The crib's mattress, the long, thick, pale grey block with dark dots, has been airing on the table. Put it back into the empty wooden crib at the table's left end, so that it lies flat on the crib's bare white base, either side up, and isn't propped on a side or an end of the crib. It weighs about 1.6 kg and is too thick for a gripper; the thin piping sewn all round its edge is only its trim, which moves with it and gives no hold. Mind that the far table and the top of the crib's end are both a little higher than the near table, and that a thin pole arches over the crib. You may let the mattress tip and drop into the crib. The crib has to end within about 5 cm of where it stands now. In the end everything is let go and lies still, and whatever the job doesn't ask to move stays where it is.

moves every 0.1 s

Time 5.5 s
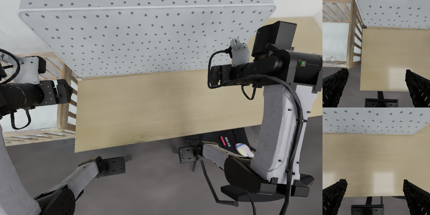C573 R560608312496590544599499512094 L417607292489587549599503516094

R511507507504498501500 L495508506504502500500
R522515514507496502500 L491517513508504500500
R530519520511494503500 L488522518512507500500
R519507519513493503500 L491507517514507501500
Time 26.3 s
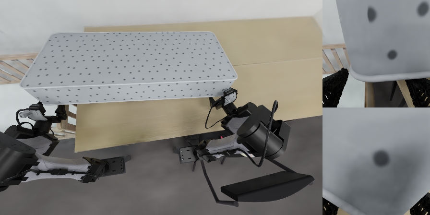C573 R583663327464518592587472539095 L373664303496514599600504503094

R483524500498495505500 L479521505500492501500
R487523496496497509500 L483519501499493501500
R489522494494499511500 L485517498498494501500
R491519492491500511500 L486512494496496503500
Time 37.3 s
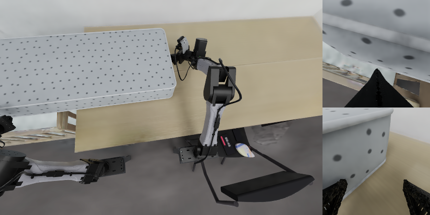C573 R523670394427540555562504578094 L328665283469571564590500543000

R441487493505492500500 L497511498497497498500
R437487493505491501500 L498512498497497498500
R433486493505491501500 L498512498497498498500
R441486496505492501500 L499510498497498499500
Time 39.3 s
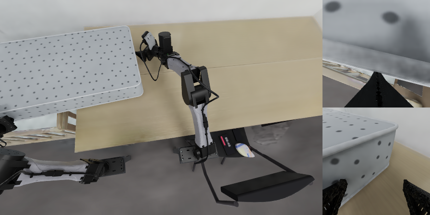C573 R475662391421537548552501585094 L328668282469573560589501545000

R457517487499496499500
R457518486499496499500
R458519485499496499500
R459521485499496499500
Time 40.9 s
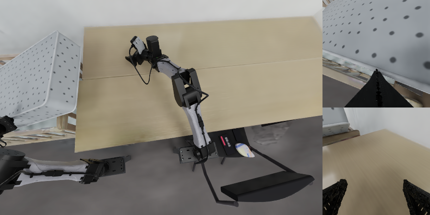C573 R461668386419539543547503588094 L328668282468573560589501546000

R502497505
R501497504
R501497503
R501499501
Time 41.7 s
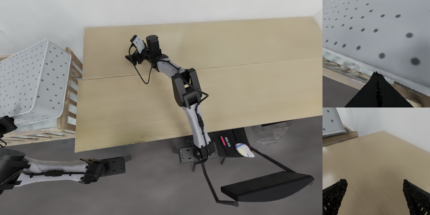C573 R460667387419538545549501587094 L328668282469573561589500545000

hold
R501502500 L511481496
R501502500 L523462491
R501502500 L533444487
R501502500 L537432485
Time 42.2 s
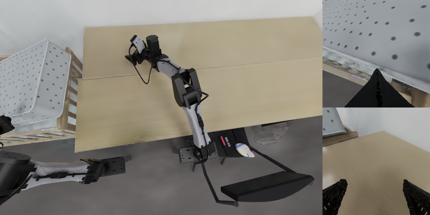C573 R460667387419538545549501587094 L333657280467572561589503545000

R501502500 L544440491500497498500
R501502500 L551454496499495495500
R501502500 L551475507498491492500
L547488513496487491500
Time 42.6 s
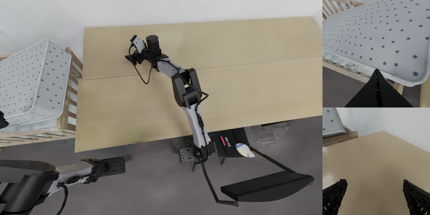C573 R460667387419538545549501587094 L347639283464569563589504546000

L540495514496483492500
L534497512496480493500
L530494510496478495500
L527490510496477497500
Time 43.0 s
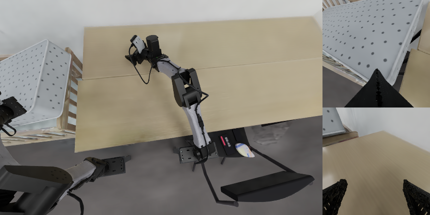C573 R460667387419538545549501587094 L361636293462572558584501554000

L526490510496476497500
L526491509496476498500
L525491507496475498500
L512492499496479499500
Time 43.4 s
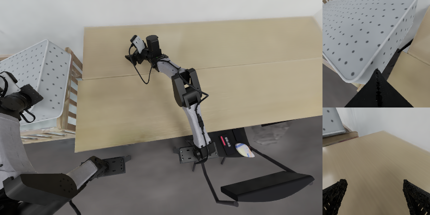C573 R460667387419538545549501587094 L374635302458575551577499564000

L508489500497478501500
L509484507498477503500
L515481516499477504500
L509491524500477504500
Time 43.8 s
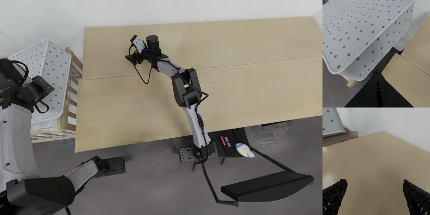C573 R460667387419538545549501587094 L383631309452574546569499573000

L496506524499474504500
L488517526498474505500
L487518529499475506500
L486511533501476508500
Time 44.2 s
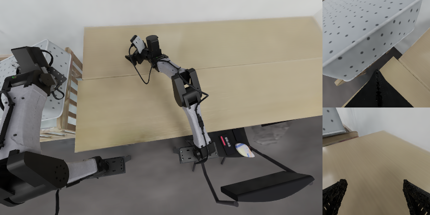C573 R460667387419538545549501587094 L386638319445576535556502583000

L485506536504476510500
L484500523504481509500
L482504521503483509500
L478507524503484509500
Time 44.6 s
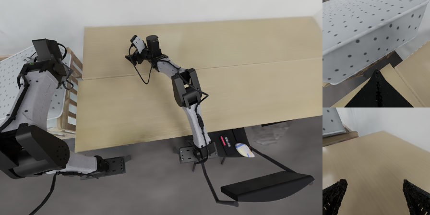C573 R460667387419538545549501587094 L385642329438573529544502590000

L477512534502485509500
L476520534501488508500
L473522531500490507500
L469521528501492506500
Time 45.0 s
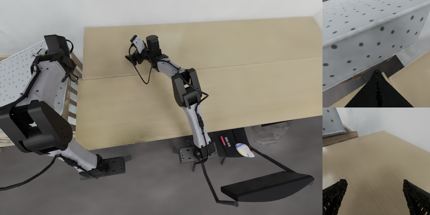C573 R460667387419538545549501587094 L382650340435572525539503592000

L463518520502489508500
L459517510502486509500
L452516501501484509500
L448514498501485509500
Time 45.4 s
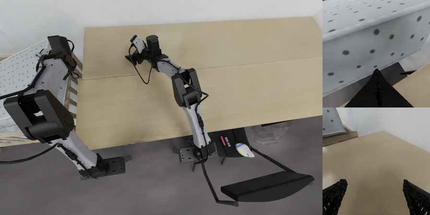C573 R460667387419538545549501587094 L375657345432570522533502594000

L447513497501488508500
L448513496500490507500
L449512497499492507500
L446514496498493506500
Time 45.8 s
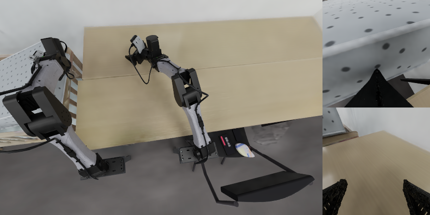C573 R460667387419538545549501587094 L365661346430568521528500596000

L442515492497492506500
L441515490497492505500
L442515489497492505500
L444515489497492505500
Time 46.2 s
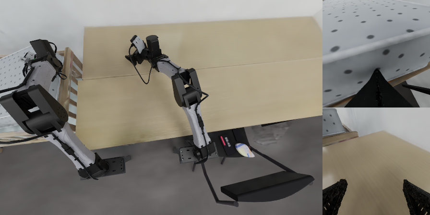C573 R460667387419538545549501587094 L353664345428567518524499597000

L445516489496492504500
L447516490496492504500
L462512492496494503500
L478511493496496502500
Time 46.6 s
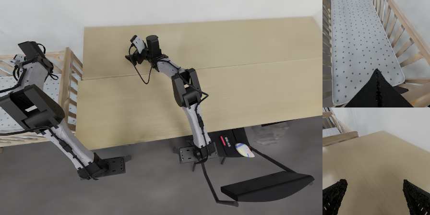C573 R460667387419538545549501587094 L340666344426566514518499598000

L496491495495498502531
L506472497495498502531
L513455497495498502540
L519442496496497502533
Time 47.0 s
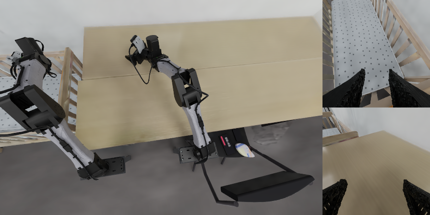C573 R461667387419538545549501587094 L343661346427567514520501598049

L523433494496496503540
L523426490497495503537
L512439485497494504523
L503459480496493504507
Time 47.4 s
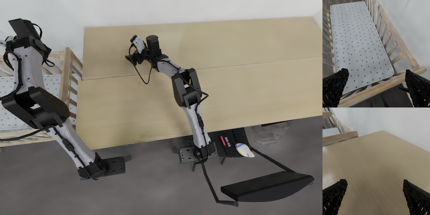C573 R461667387419538544549501587094 L350645350428567517522498598093

L497480476494493503500
L494489478494493503500
L493487482496494504500
L492485484498494505500
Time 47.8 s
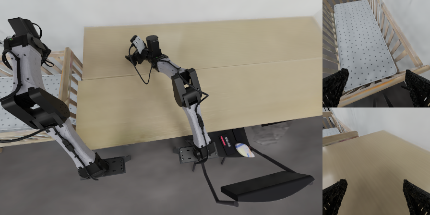C573 R461667387419538544549501587094 L351645347428568513520503598093

L493485488499495505500
L494485491500496504500
L496487494501498503500
L497490497
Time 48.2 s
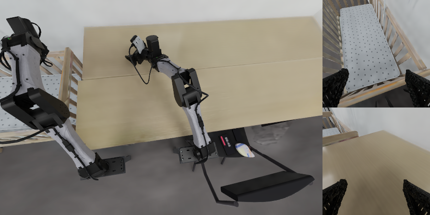C573 R461667387419538544549501587094 L350642345425566510517504598093

L498494499
hold
L499505501
L499507501
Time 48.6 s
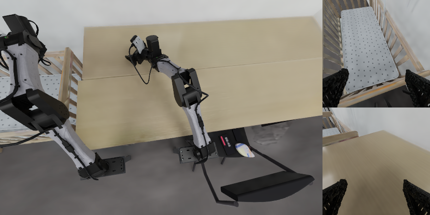C573 R461667387419538544549501587094 L350640345424565511517503599093

L499507501
L499507501
L499506501
L499506501
L499505502
L500504502
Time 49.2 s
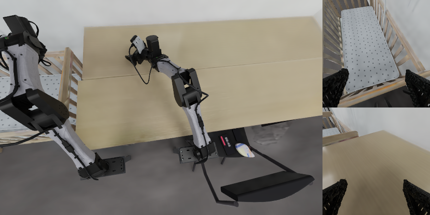C573 R461667387419538544549501587094 L350640344424565510516503599093

L500503502
L500503502
L500503501
L501503501
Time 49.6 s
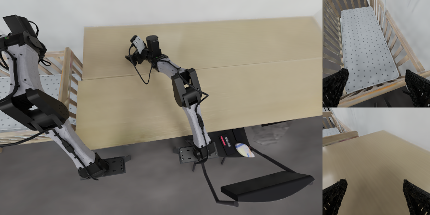C573 R461667387419538544549501587094 L350640345424565511516503599093

L500503501
L500503501
L501503501
L500503501
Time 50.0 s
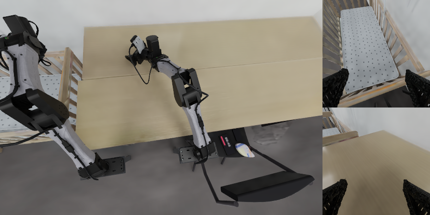C573 R461667387419538544549501587094 L350640345425565511517503599093

L500503500
L500503500
L500503500
L500502500
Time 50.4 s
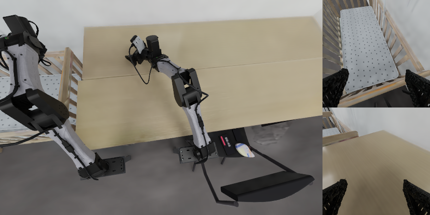C573 R461667387419538544549501587094 L350640345425565511517503599093

L500502500
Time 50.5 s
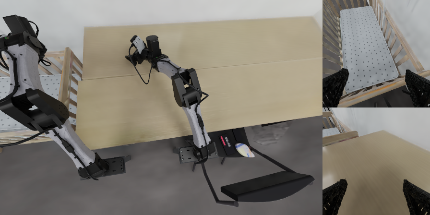C573 R461667387419538544549501587094 L350640345425565511517503599093

done
